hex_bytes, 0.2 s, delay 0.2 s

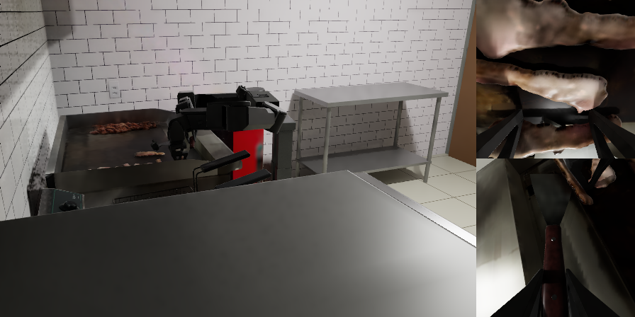R -211 574 1817, 25 69 -67, -94 34 -1, 24. L -245 616 1634, 6 100 2, -27 0 96, 72. Base. Camera 995, 0 34 94, 100 0 0

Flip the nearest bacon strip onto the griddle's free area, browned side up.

7F180E8527B4828807FFF7FF7E47DF8027F976D4A2800800800
